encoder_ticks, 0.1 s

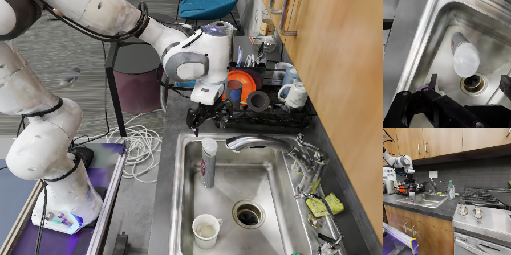R joints -6 -13 27 -141 7 129 81, 424 164 149, 0 -2 -100, 90 43 -1, 89. Camera 394 -527 794, -3 74 -67, 100 4 0
1981,1900,2357,445,2127,3514,2973,89

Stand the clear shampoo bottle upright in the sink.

1986,1912,2350,447,2138,3522,2957,89
